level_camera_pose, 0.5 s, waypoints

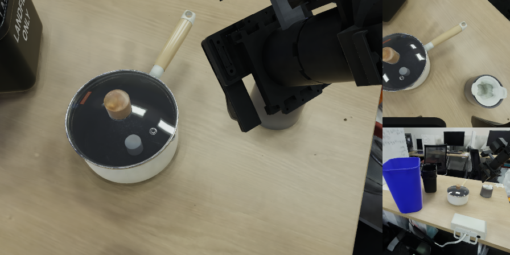R 86 373 230, -31 82 49, 84 0 54, 74. Camera 559, 1 89 46, 100 -1 0
R522593308469582549584500554074

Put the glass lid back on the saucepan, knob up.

done
